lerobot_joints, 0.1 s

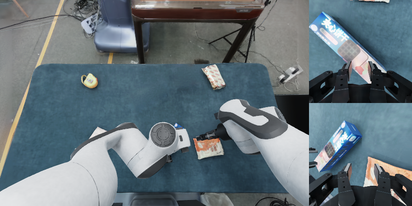R joints -16 4 1 -149 44 134 -112, 391 -269 89, -1 52 -85, 26 -82 -51, 44. L joints -4 10 -39 -144 9 156 -15, 346 -94 92, 3 -9 -100, -98 -18 -1, 32. Camera 240 -35 874, 39 -2 -92, -3 -100 0
{"right_j1.pos": -16.4, "right_j2.pos": 3.5, "right_j3.pos": 1.1, "right_j4.pos": -149.2, "right_j5.pos": 43.8, "right_j6.pos": 133.9, "right_j7.pos": -111.7, "right_grip.pos": 52, "left_j1.pos": -3.9, "left_j2.pos": 10.4, "left_j3.pos": -38.5, "left_j4.pos": -143.7, "left_j5.pos": 9.1, "left_j6.pos": 156.1, "left_j7.pos": -15.2, "left_grip.pos": 38}

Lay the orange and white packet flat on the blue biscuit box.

{"right_j1.pos": -20.8, "right_j2.pos": 4.7, "right_j3.pos": -2.8, "right_j4.pos": -148.6, "right_j5.pos": 46.6, "right_j6.pos": 127.4, "right_j7.pos": -114.5, "right_grip.pos": 52, "left_j1.pos": -9.2, "left_j2.pos": 15.0, "left_j3.pos": -36.3, "left_j4.pos": -137.4, "left_j5.pos": 14.7, "left_j6.pos": 152.0, "left_j7.pos": -21.4, "left_grip.pos": 37}
